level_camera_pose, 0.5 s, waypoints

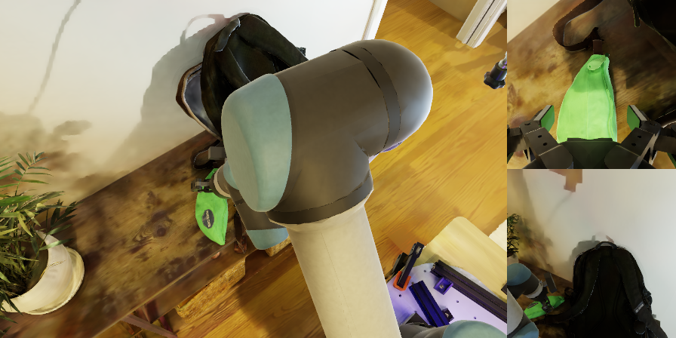R -100 856 423, -29 91 31, 96 27 11, 85. Camera 1226, 0 87 49, 100 0 0
R475714356471591531596527511085

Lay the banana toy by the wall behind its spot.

R472721359471590531596527511085
